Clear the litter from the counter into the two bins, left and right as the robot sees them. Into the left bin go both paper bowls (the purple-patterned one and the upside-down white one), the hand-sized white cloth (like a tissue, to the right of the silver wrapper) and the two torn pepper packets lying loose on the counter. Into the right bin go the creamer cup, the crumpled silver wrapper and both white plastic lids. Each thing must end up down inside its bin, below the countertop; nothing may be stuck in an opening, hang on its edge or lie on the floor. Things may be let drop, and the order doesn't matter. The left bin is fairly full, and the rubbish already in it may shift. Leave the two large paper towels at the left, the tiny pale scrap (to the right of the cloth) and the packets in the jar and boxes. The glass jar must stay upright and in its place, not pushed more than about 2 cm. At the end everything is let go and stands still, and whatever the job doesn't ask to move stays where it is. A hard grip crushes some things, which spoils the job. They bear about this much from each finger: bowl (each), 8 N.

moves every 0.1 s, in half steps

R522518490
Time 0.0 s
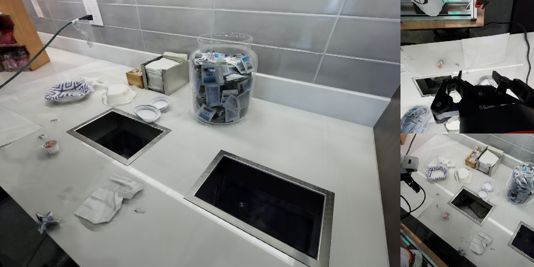C538 R352543370496600506421493560088e329454251

R545536481498500499500
R561548475
R577556472
R583560471499498496500
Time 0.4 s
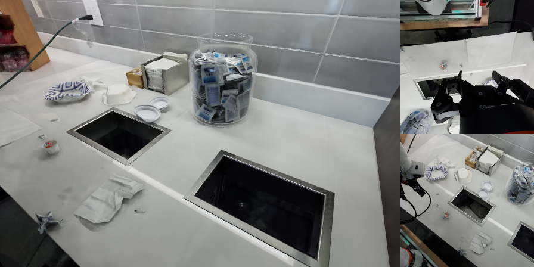C538 R358548367495600505421493561088e329453252

R581556471498498494500
R581558469496498495500
R581558469496496495500
R577554472496496495500
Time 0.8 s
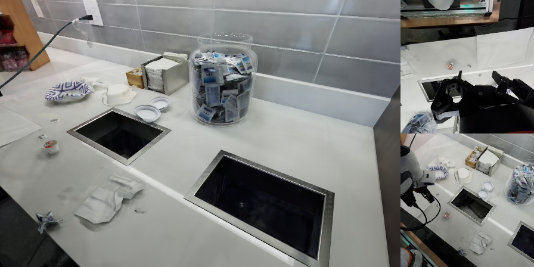C538 R370558362496600503421495562088e329452255

R579556472498496494500
R579558472498498494500
R577556470
R579558470497496497500
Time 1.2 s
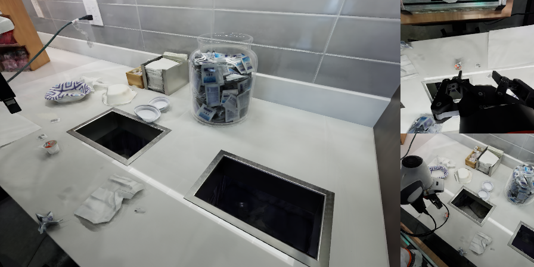C538 R380566358498600502421497562088e331450260

R581560469497496497500
R577558470496496495500
R570568474497496497500
R558576478
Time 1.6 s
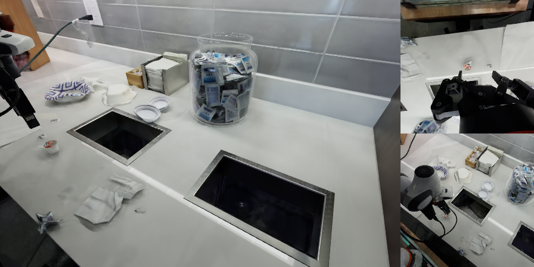C538 R390575354499600501421498562088e335448268

R549578482
R536560488
R525554493
R518546497
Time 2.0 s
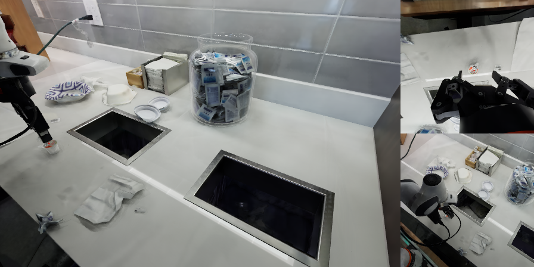C538 R393584352498600500421498562088e342446276

R514542498
R513538496
R511534495
R511528495
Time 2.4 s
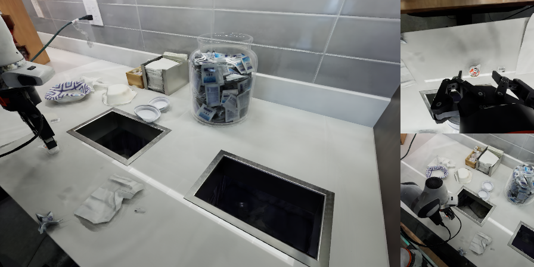C538 R393590352498600500421498561088e346445281

R511524495
R513522496
R513522496
R513520496
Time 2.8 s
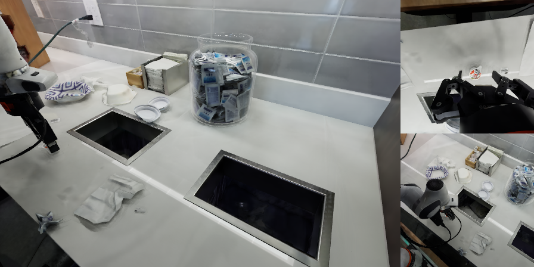C538 R394593352498600500421499561088e348445284

R511514495
R511508495
R511502495
R512500497
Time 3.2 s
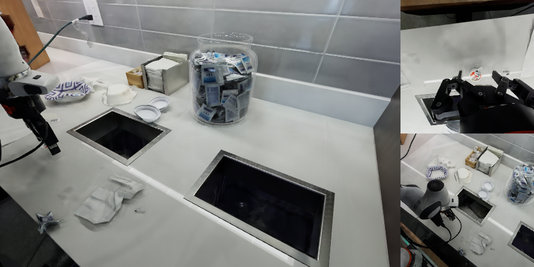C538 R394594352498600500421499561088e349445286

R512500497
R509500495
R505500496
hold
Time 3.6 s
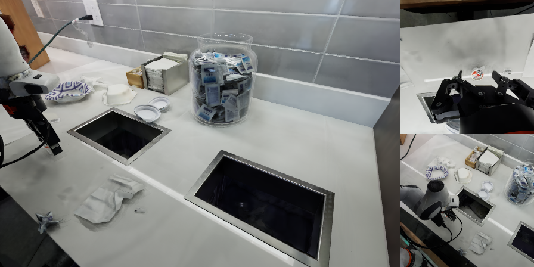C538 R395594352499600500420499560088e349445286

hold
hold
hold
R500500500500502500460
R500502500500502500460
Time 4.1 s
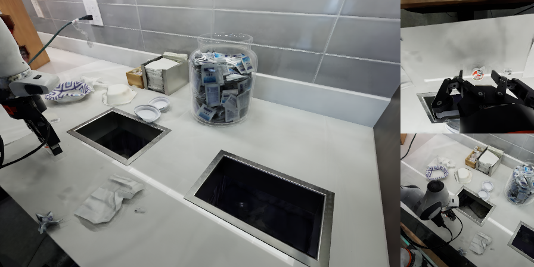C538 R395594352500600500420499560079e349445286

R500502500500500500460
R500502500500500500460
R500502500500500500460
R500502500500500500460
